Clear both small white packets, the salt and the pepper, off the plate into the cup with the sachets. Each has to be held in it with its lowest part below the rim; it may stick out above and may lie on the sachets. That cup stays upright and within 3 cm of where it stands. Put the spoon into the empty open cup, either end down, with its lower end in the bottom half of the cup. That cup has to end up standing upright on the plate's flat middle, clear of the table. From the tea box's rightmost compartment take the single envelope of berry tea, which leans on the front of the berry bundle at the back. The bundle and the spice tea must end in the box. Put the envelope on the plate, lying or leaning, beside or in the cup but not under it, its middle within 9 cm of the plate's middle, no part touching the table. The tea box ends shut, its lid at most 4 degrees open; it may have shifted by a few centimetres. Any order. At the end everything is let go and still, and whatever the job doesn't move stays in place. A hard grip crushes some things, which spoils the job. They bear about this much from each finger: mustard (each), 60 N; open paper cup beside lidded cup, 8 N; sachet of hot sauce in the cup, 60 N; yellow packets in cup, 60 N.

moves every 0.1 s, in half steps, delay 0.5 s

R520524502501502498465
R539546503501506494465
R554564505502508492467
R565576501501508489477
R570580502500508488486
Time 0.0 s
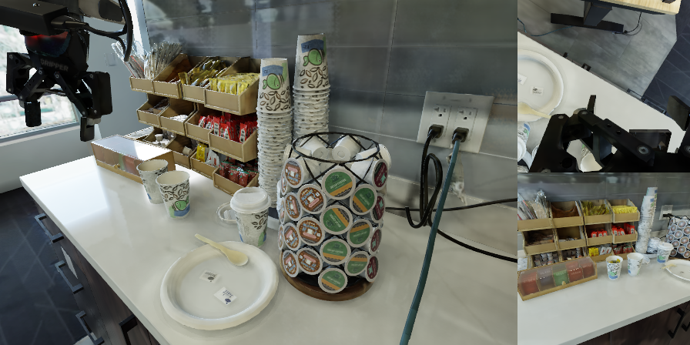C525 R421535362476597492405478520088e384458261

R568578501500508487500
R570578502500506487500
R571576500500506487500
R569574499501506489500
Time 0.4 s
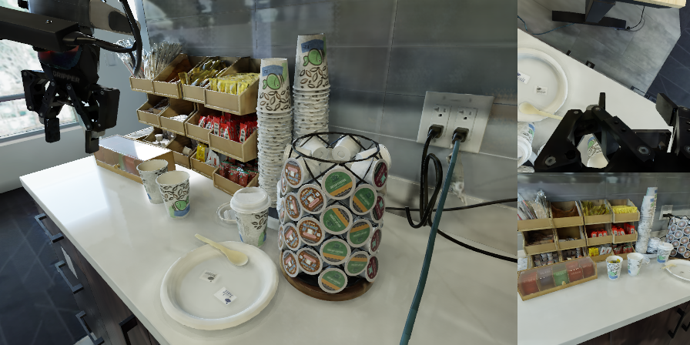C525 R427543363478597495405480524055e385458263

R571574500501506489500
R571576500502506488500
R571574500500506487500
R569576499500506487500
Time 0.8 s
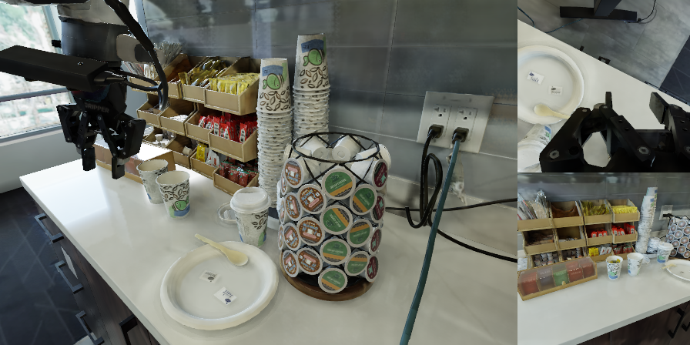C525 R435553364483598496405485529053e386457267

R569576499500506488500
R569576499500506488500
R569578499500504488500
R568580501500504488500
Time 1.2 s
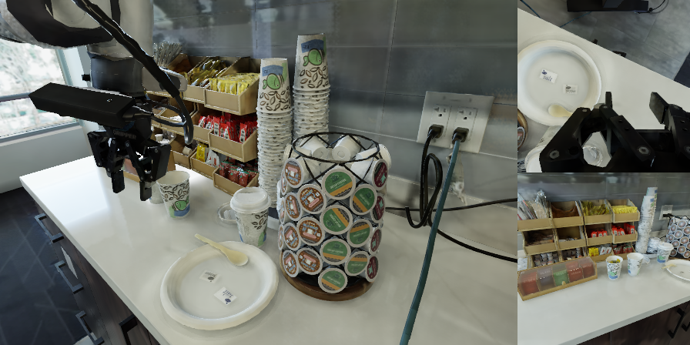C525 R444564365487599498406489533053e389457273

R564580499499502490500
R562582499498502492500
R561582501499502493500
R556578501501502494500
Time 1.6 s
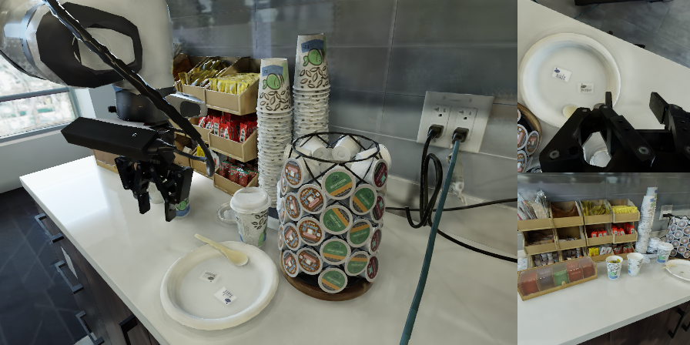C525 R454577366493600500408494538053e392457282

R544558503
R537548507
R534538509
R531534510
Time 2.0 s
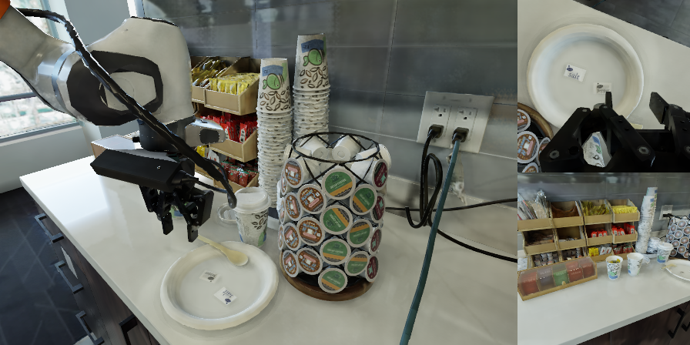C525 R461587365497600499409498540053e396459290

R529530509501500498500
R527528508
R525522509
R523520508
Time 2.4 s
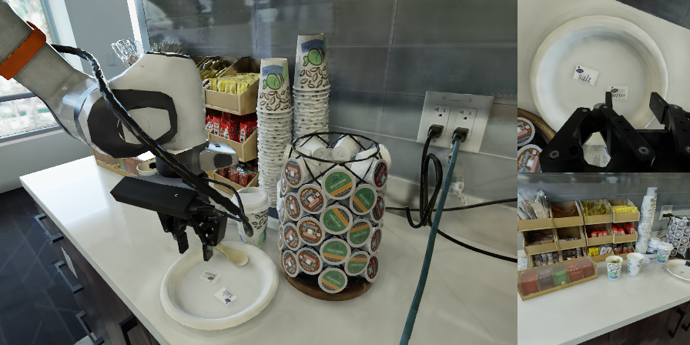C525 R466596365499600499409499541053e400461297

R521518507
R521516507
R519516506
R517510507
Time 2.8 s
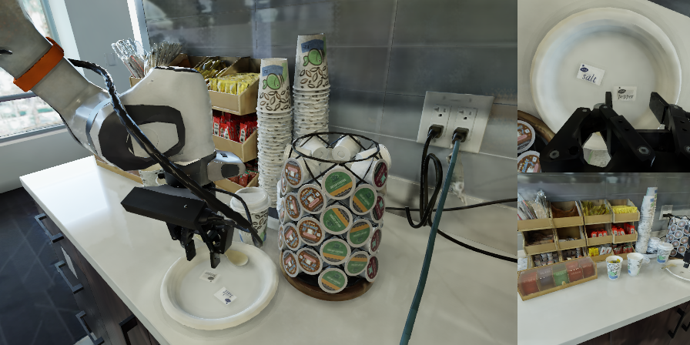C525 R468600365500600498409501542053e402462301

R514506508
R512502507
R510500507
R508498507
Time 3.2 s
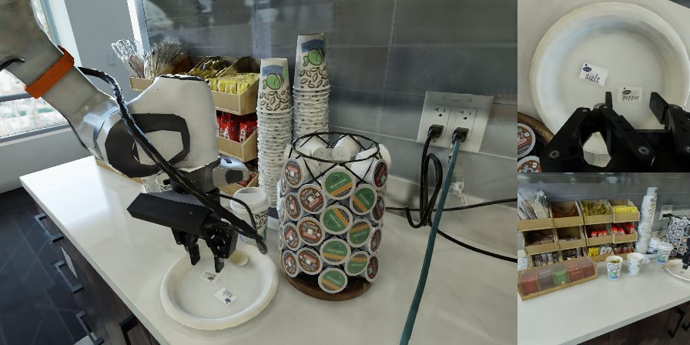C525 R470603366500600498409501542053e403463304

R508498507
R509500505
R505500503
hold
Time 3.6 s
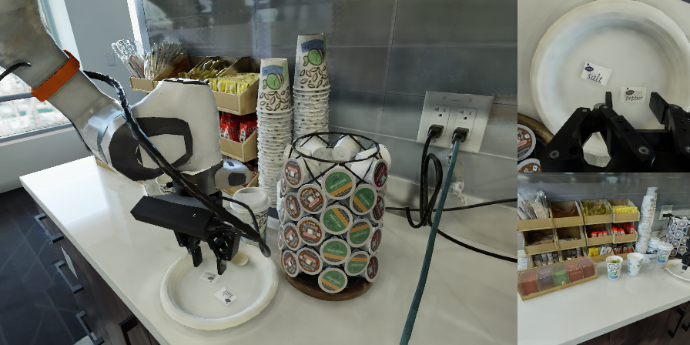C525 R471604366500600498409501542053e403464305

hold
hold
hold
hold
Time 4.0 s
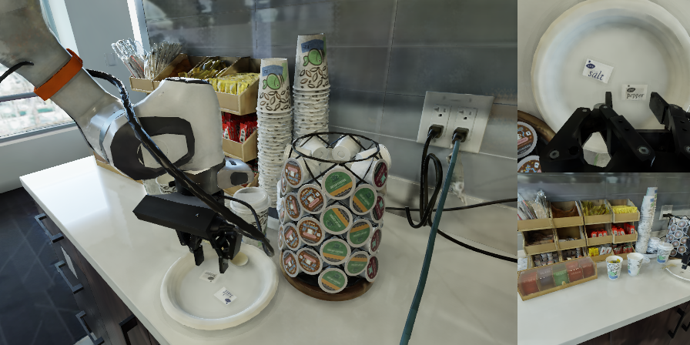C525 R472604366500600499409500541053e404464305

R489514508501502498500
R482526513
R478536515500504500500
R479532509
R486532504
R493526501
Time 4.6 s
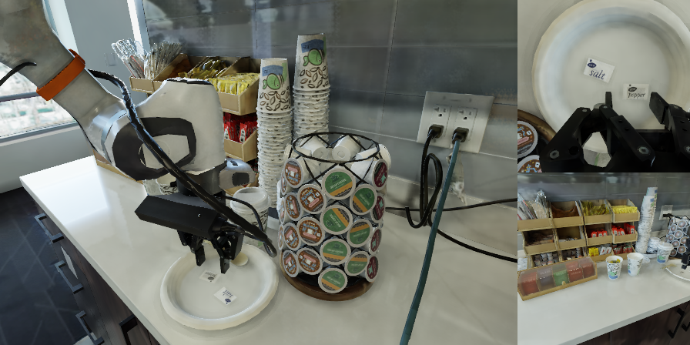C525 R472604367500600499409500541053e404465306

R496522500
R496520500
R496520500
R496520500
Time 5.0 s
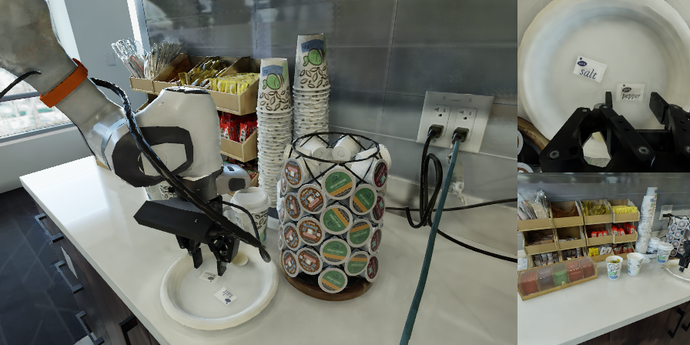C525 R470608369499600499409500541053e405466309

R498520499
R498514499
R499512497
R497512496
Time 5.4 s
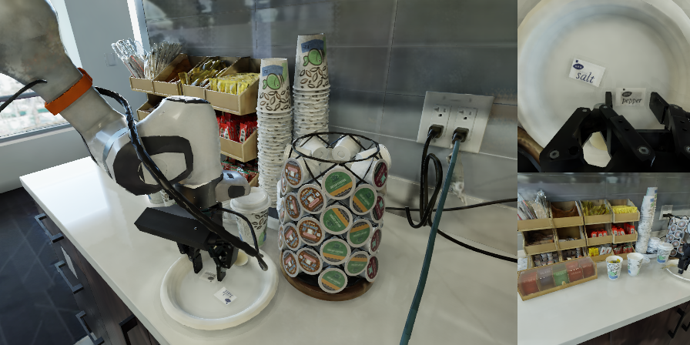C525 R469612369499600499409500542053e406467311

R497512496
R497512496
R497512496
R497512496
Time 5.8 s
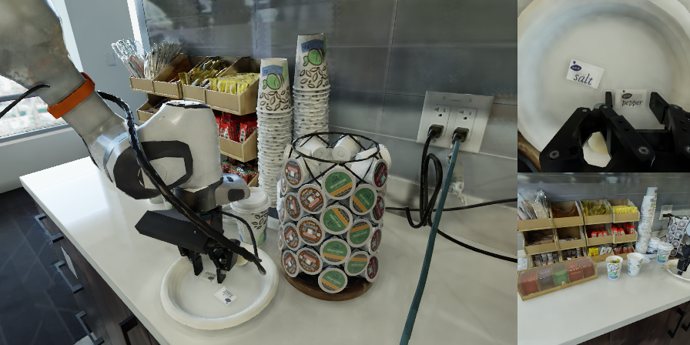C525 R469613369500600500410500543053e406468312

R497512496
R497506496500500500460
R497500496500500500460
R496500495500500500460
R490502493497500501460
R490502493497500501464
R490500493497500501464
R490490493497500501464
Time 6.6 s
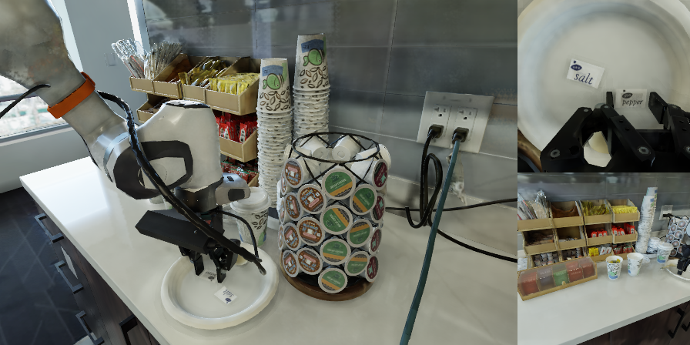C525 R470612369500600500410500543041e406468312

R490482493
R484438500
R480394507
R463366535
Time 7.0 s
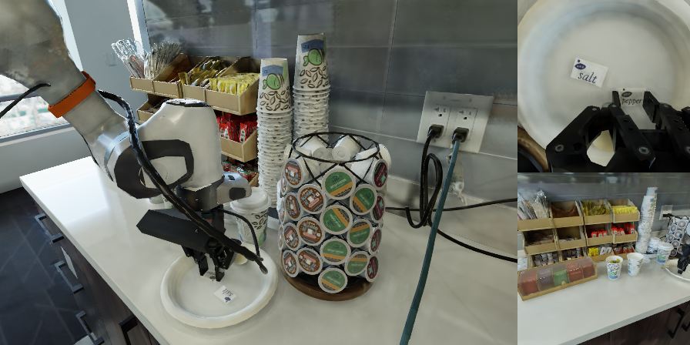C525 R470612370500600501410500543036e405467311

R450354555
R436362568498506499490
R432376575496506498490
R437402570495506497490
R445424563492506498490
R453440557492506498490
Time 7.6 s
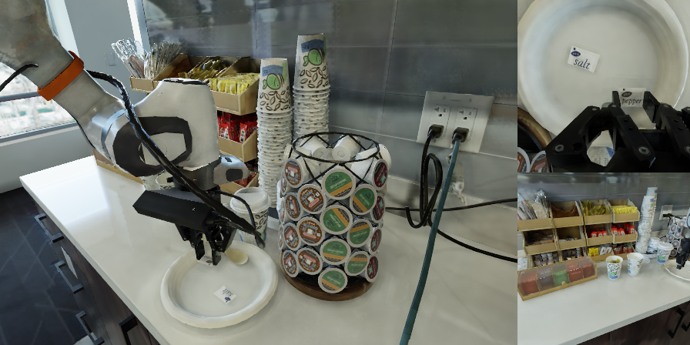C525 R467599376499600501409499542036e402464306

R473458533491506495490
R474468536491506495490
R471474546491508495490
R464476558491508495490
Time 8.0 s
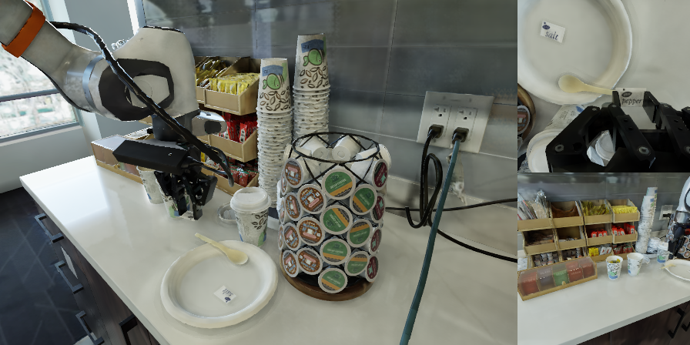C525 R457584390498600503409497542036e398461302

R473482545491506495490
R471490550491506495490
R470494554491506495490
R463494564491508495490
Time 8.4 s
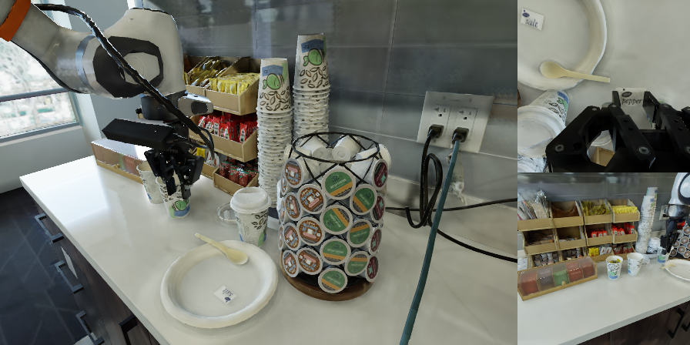C525 R451578398498600503410497543036e396462303

R472494551493508496490
R470496554493508496490
R468496558493508496490
R461494568493508496490
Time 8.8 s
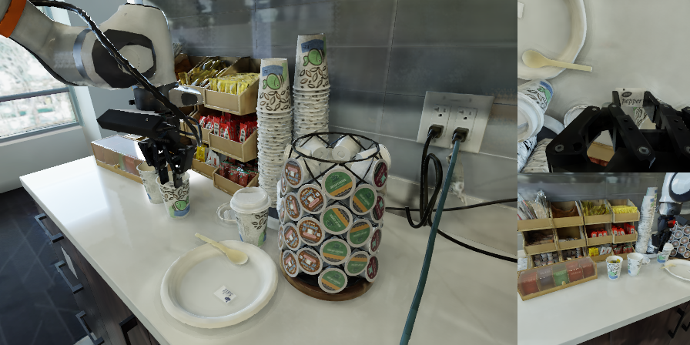C525 R445577407498600503410497543036e395463307

R470494552493508496490
R468496555492508498490
R467496560492508498490
R461494572495508497490
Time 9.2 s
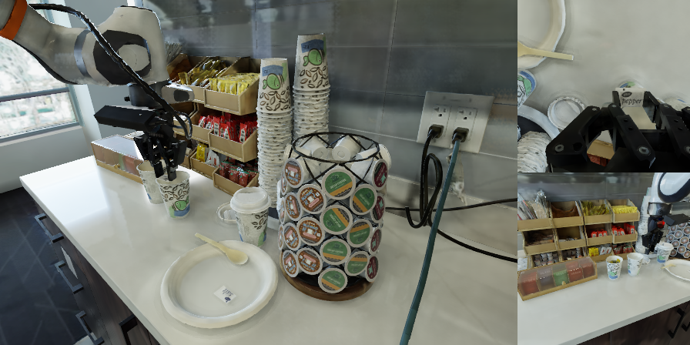C525 R439577416499600503410498544036e395465313

R469494556495508497490
R466496559495510497490
R464496562494510499490
R458494573494510499490
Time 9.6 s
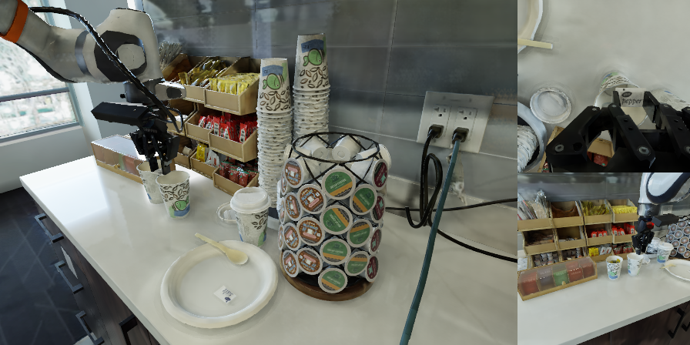C525 R433577425499600502411498545036e394468319

R468494558494508499490
R468502558495508497490
R472508555495508497490
R471510553495510497490
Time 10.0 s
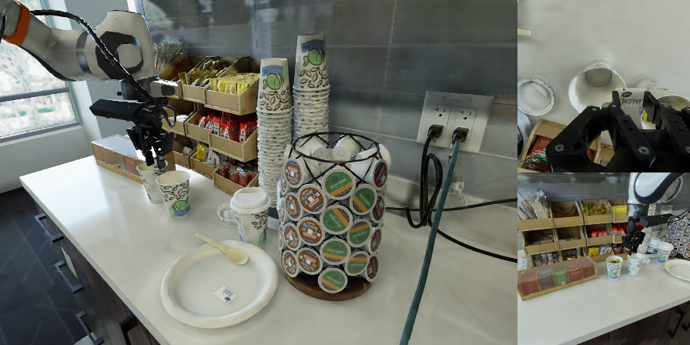C525 R427577435499600502411498545036e393472325

R475510546495510497490
R482516533495508497490
R491518520495508497490
R496518511495508497490
